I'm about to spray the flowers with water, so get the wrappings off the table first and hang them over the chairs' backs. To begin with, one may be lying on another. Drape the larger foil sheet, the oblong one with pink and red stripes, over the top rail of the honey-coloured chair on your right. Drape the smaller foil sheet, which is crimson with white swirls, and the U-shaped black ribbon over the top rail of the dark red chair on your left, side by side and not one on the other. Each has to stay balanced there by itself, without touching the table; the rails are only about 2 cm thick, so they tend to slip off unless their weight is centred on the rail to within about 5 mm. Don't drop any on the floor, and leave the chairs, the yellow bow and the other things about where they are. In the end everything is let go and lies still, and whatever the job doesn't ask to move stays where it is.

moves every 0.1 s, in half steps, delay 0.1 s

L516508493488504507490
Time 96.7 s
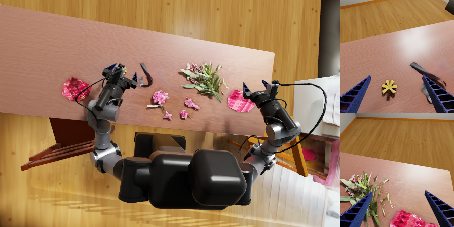C600 R643732274489560579599500514104e658732176 L486761291531558576593500462104e459749183

L531516484477510516490
L543512483473514518484
L543512483473512518489
L541514483473512518484
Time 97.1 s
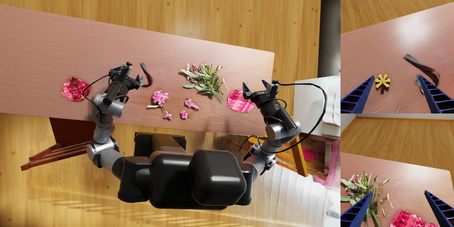C600 R643732274489560579599500514104e658732176 L491764288529572563590502456088e457745192

L541516481473512518489
L541516483473512518484e487456571
L541516483473512518489e487448573
L535516482473512520484
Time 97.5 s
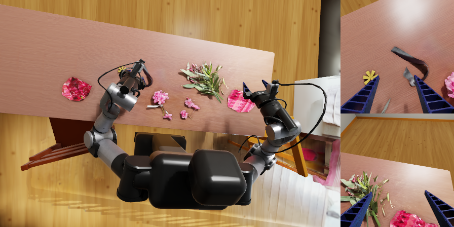C600 R643732274489560579599500514104e658732176 L500768284523586545586504449068e457739207

L539516481473512518489
L541516481471512518484e525456570
L541516481471510518489e525450568
L529514486475510518484
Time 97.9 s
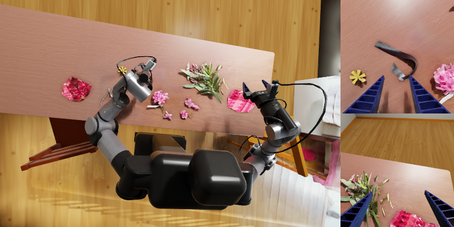C600 R643732274489560579599500514104e658732176 L508772279513597523580503440046e461730222

L529512486479510513489
L523510488483506511494e519460539
L512506493490502507500
L506504498492502507489
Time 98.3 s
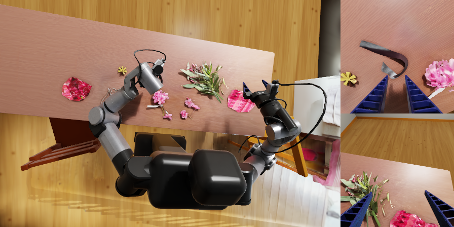C600 R643732274489560579599500514104e658732176 L513774277507599511577502436035e465723230

L510506493490504507489
L514506493490504505494e507466522
L510504495492504505500e503464520
L506504500494502506500
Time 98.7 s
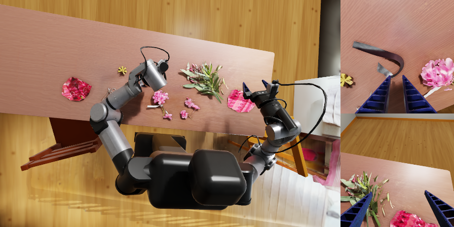C600 R643732274489560579599500514104e658732176 L515775275504600505575500434025e468719234

L510504495492502507500
L510504493492502505500e511474517
L506502498e501474512
hold
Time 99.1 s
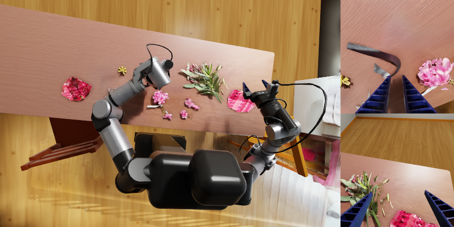C600 R643732274489560579599500514104e658732176 L517775275500600500574500433025e470715237

hold
hold
hold
L504512498500488502500
L510524495500474502500
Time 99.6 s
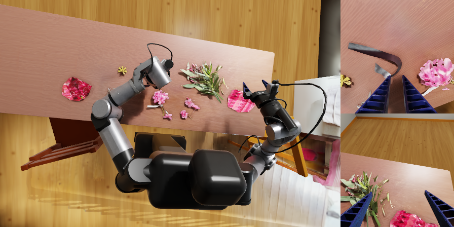C600 R643732274489560579599500514104e658732176 L517776275500600500576500434025e470714237

L510532493500476500500
L506532496500482500500e494488502
L504526496498488500500e492478507
L498518502
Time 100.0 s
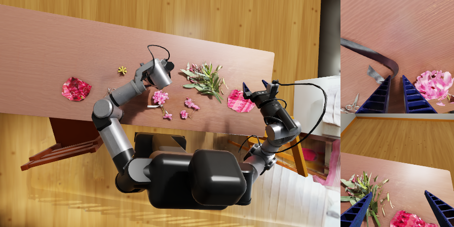C600 R643732274489560579599500514104e658732176 L519781274500600500585500447025e470715237

L500516500
L500514500
L500514498e494484504
L500514498e494480504
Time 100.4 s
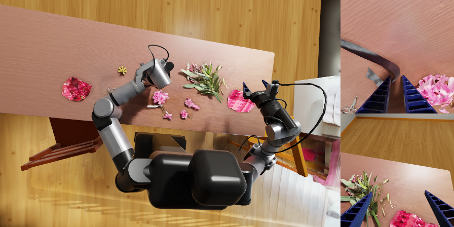C600 R643732274489560579599500514104e658732176 L519784274500600500585500448025e470713237

L496512502
L500512500
L500506500
L500504498
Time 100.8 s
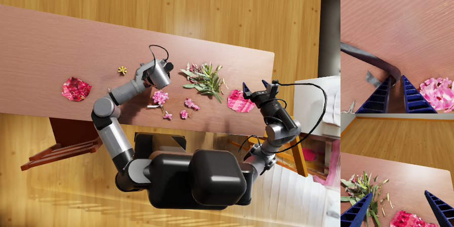C600 R643732274489560579599500514104e658732176 L519786274499600500586501448025e469711238

hold
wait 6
L500500500500500500475
L500500500500500500475
L500500500500500500487
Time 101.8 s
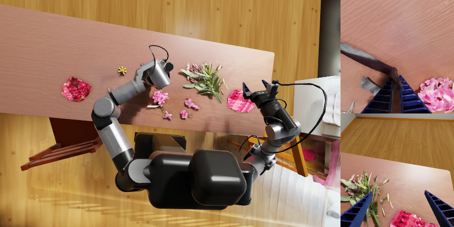C600 R643732274489560579599500514104e658732176 L519787274499600500585500448009e469712238

hold
hold
hold
L500462500
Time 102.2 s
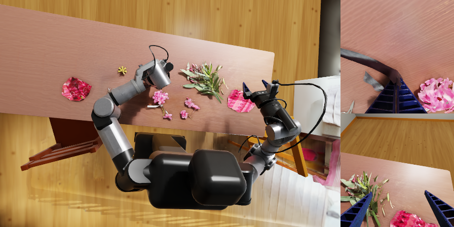C600 R643732274489560579599500514104e658732176 L519787274499600500585500448005e469711238

L500424500
L502402506
L502404504
L502404504e493430511
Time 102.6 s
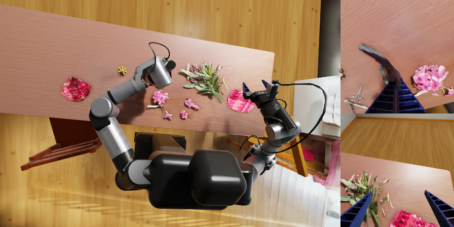C600 R643732274489560579599500514104e658732176 L519773273499600499585500448005e469705239

L502404504e495422510
L498404506
L498406504
L500404504
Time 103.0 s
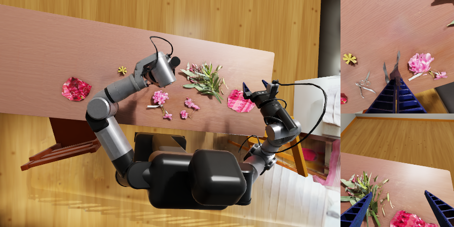C600 R643732274489560579599500514104e658732176 L519754273499600499585500448005e468692241

L500404504e504432500
L500442504e502450498
L496480506
hold
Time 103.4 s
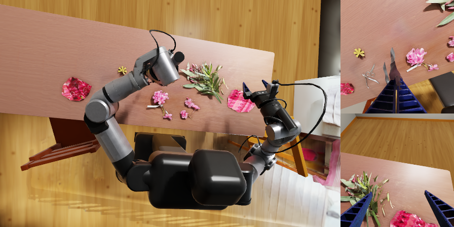C600 R643732274489560579599500514104e658732176 L519740274499600500585500448005e469683241

hold
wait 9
L494498502e496498498
L473496510502496502496e487492493
L443494520504490506496e473484486
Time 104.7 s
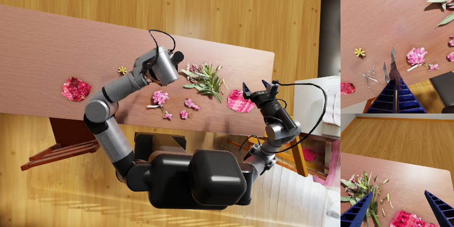C600 R643732274489560579599500514104e658732176 L516739275499600500586501449005e467682240

L414490528505486510496e462478478
L386484532505482510496e454472471
L360478530505478512496e443468460
L335474519505474512496e438464450
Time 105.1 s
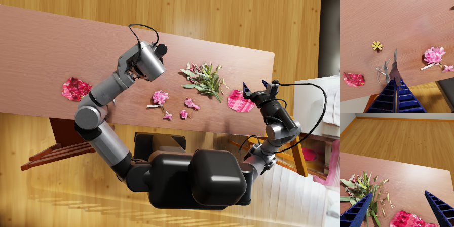C600 R643732274489560579599500514104e658732176 L498737280493600503590508457005e460677235

L316470506505472512497e434464438
L299466490505468512496e431464427
L289464466503464510497e434466416
L283464439502462506497e435470406
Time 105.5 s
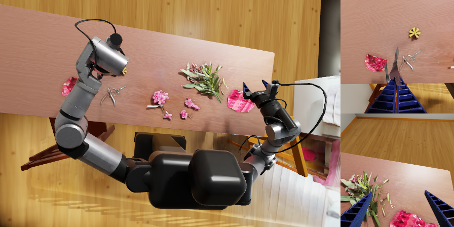C600 R643732274489560579599500514104e658732176 L459730280484599504596517477005e446670222

L286468412502460504497e439478394
L294474386502458502497e446484387
L308484361504460500497e456492381
L327496339504460496497e464500376
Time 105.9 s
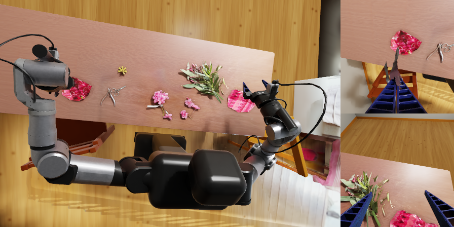C600 R643732274489560579599500514104e658732176 L415724260481598500598519504005e435666200

L352508324502460494497e474508381
L377520314501462492497e484516385
L403532314503464490497e492520388
L430542318503466488497e501524398
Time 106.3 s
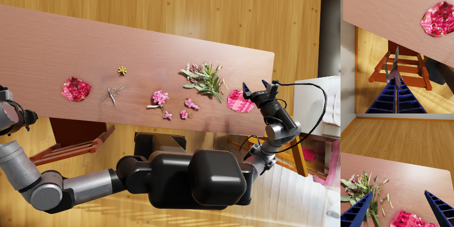C600 R643732274489560579599500514104e658732176 L386726223486599498594514531004e430668176

L454546331503470488497e506528407
L474548349503474488497e511528419
L487546371503480490497e513526433
L497540396503484490497e512522447
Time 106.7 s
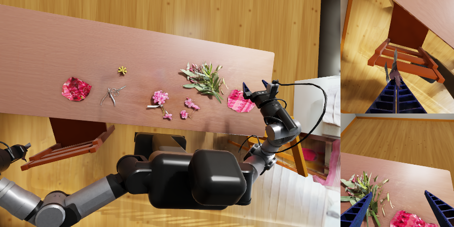C600 R643732274489560579599500514104e658732176 L377735190495600498587505549004e431673158

L503530426501488492497e510516463
L503518460502492496497e507510480
L501508486e503504492
hold
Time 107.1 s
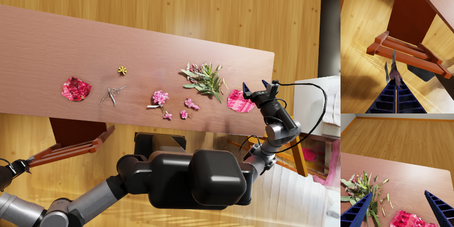C600 R643732274489560579599500514104e658732176 L378741177500600500583500555004e433676150

hold
hold
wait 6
L503526488
L504554476498502500497
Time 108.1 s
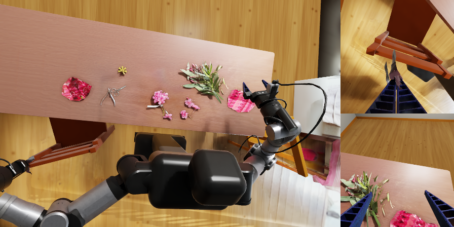C600 R643732274489560579599500514104e658732176 L378742176500600500583500555004e433677150

L506552474
L510548471
L511550459500502500497
L508536469
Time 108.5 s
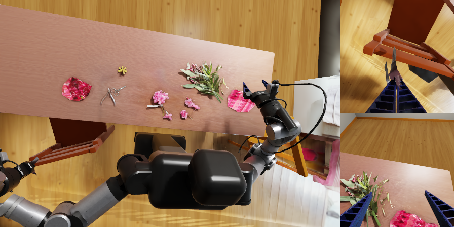C600 R643732274489560579599500514104e658732176 L379752170500600499584501555004e435681145

L508530471
L510534463
L510548467e514542475
L503552492e505548488
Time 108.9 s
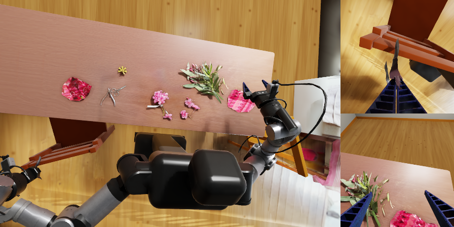C600 R643732274489560579599500514104e658732176 L380759163499600498584501554004e437685140

L504536506
L501526510
L497526512
L497526514
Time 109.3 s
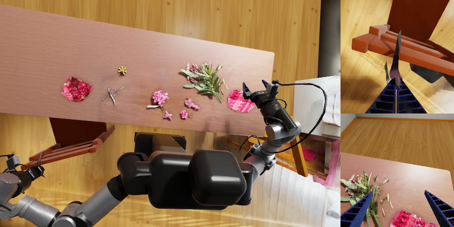C600 R643732274489560579599500514104e658732176 L380767163500600499584501554004e437691139

L499516508
L501514508
L500514506
L501512508
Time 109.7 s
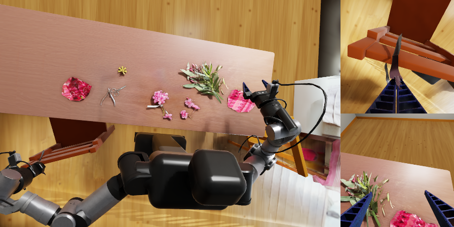C600 R643732274489560579599500514104e658732176 L380770165499600499584501554004e436694141

L501510508
L500512506
L500512506
L500510506
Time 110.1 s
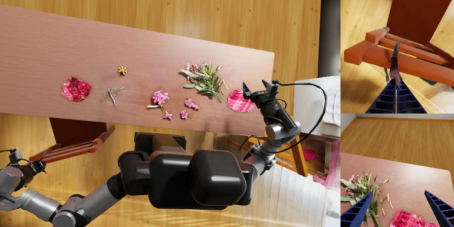C600 R643732274489560579599500514104e658732176 L379772167499600499584501554004e436697142

L500506504
hold
hold
hold
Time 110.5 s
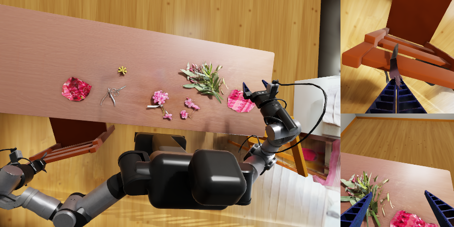C600 R643732274489560579599500514104e658732176 L379773168500600499584501554004e436699143

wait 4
L500500500500500500527
L500500500500500500527
L500500500500500500519
hold
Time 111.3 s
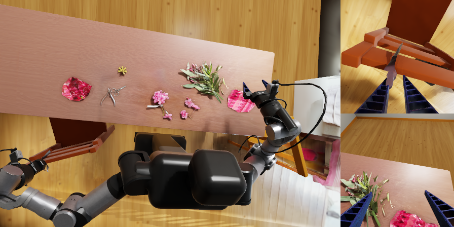C600 R643732274489560579599500514104e658732176 L379773168500600499584501554028e436699143

hold
hold
hold
L500478500
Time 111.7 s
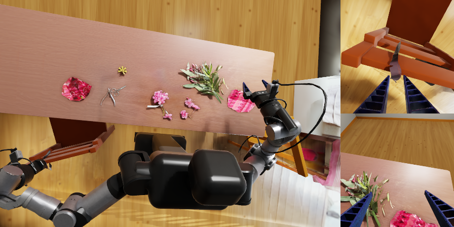C600 R643732274489560579599500514104e658732176 L379773168500600499584501554029e436698143

L500458500
L498430502
L498414502
L496402502e500428498
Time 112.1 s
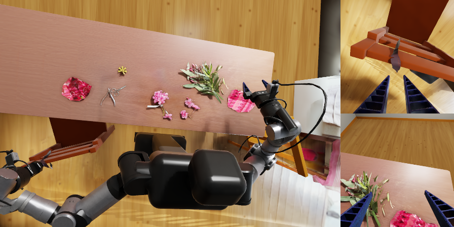C600 R643732274489560579599500514104e658732176 L380761168500600499584500554029e436692142

L498398500e502422502
L495438492
L496480496
hold
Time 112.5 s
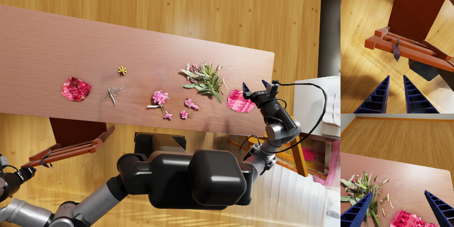C600 R643732274489560579599500514104e658732176 L380748167500600499584501554029e436683143

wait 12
L500500502e502500498
L498496506502496502500e500498500
L495492512502492504500e498494504
L489486519500490506500e497488508
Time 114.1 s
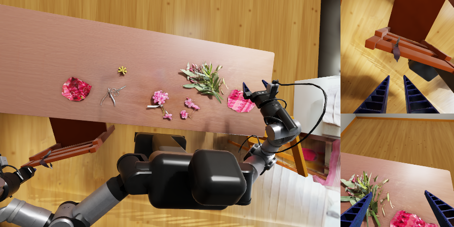C600 R643732274489560579599500514104e658732176 L379748168499600499583501556029e435682143

L486482527500486506500e493484517
L482478533502482506500e491482521
L480476537502478506500e492480523
L481474543505476508500e492476525
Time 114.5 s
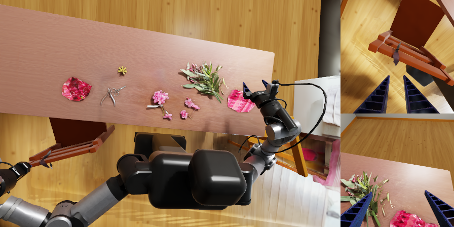C600 R643732274489560579599500514104e658732176 L377744174496600500576503565029e434679146

L481472549505474510500e494476524
L482472553505472508500e492474531
L482472563507470508500e490474537
L482472565507468508500e493474539
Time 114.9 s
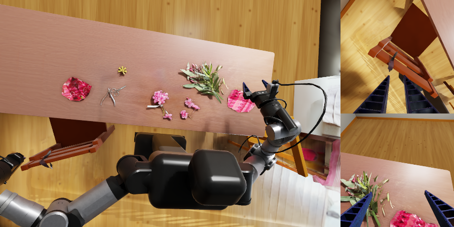C600 R643732274489560579599500514104e658732176 L373739185490600502561505579029e432674152

L487474571507466508500e493476543
L489478577506464506500e493478545
L493482581508464505500e493480549
L498486584510464503500e495480548
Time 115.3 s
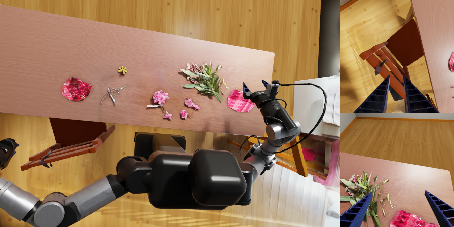C600 R643732274489560579599500514104e658732176 L371734200485599504538502592029e431669161

L502492586510464501500e497482550
L504496588510462501500e498486552
L508502588510460501500e500490552
L514508589510460497500e500494552
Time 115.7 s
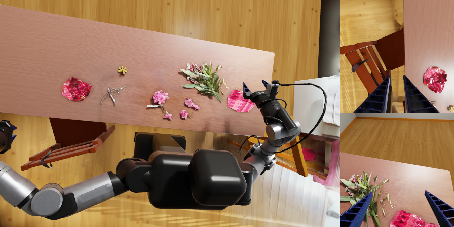C600 R643732274489560579599500514104e658732176 L372733218483598506511495599029e430666172

L520514589512460495500e500500556
L522518587512460495500e502502552
L526524582510460493500e504504554
L530530582509460491500e504510556
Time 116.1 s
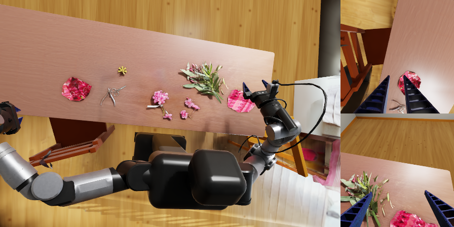C600 R643732274489560579599500514104e658732176 L376736236484598509480488597029e430666183

L531534576507460491500e504514552
L533538572507462489500e505516550
L537542568507462489500e505518548
L534542558505462490500e507518542
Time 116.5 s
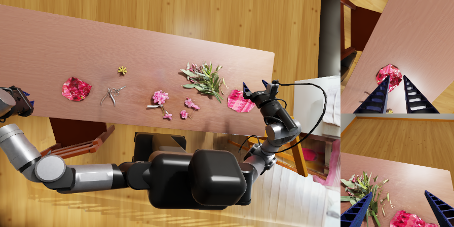C600 R643732274489560579599500514104e658732176 L383743252489599511452485586029e431669194

L538544556503464488500e507522542
L535544550503466488500e507524540
L535542546503468488500e506522532
L533542538503468488500e506522528
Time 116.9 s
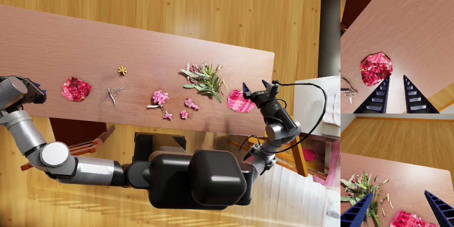C600 R643732274489560579599500514104e658732176 L392754264496599512427489568029e433673203

L533540536501472490500e506520524
L528536528501476492500e505518522
L528530526501478492500e505516518
L521526517499480492500e505516516
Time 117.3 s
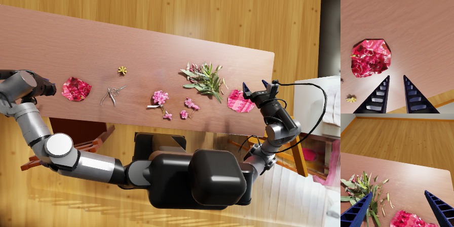C600 R643732274489560579599500514104e658732176 L398761270500599512415494552029e434677207

L519522517500486494500e505514514
L511514511500490496500e503508508
L507508508502494498500e502504504
Le500500500
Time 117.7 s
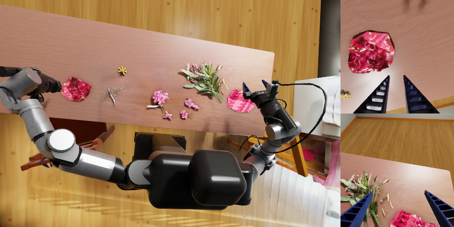C600 R643732274489560579599500514104e658732176 L401764273503599512411497546029e435679210

hold
hold
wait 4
L506528498
L510552495
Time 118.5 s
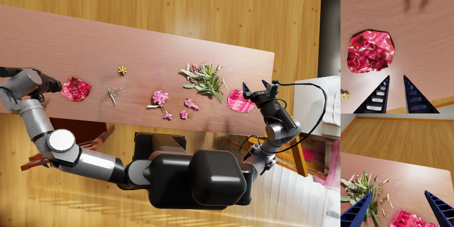C600 R643732274489560579599500514104e658732176 L401765273502599513411496545029e434680209

L509546491
L508538493
L504536496
L506538494
